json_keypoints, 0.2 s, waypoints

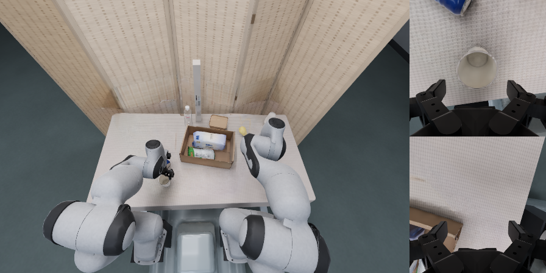R 351 -363 262, 0 0 -100, -98 -20 0, 85. L 288 191 129, -14 3 -99, -17 -99 0, 85. Camera -103 -47 1197, 54 -2 -84, -1 -100 1
{"right": {"points": [351.8, -363.2, 382.1, 402.8, -352.6, 261.9, 300.0, -373.7, 262.2]}, "left": {"points": [304.4, 187.6, 247.8, 279.2, 139.2, 128.8, 296.5, 242.4, 129.2]}}

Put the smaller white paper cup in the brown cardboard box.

{"right": {"points": [351.9, -363.0, 381.9, 402.9, -352.6, 261.7, 300.0, -373.7, 262.1]}, "left": {"points": [305.8, 186.6, 237.8, 279.9, 138.1, 118.9, 297.5, 241.6, 119.2]}}
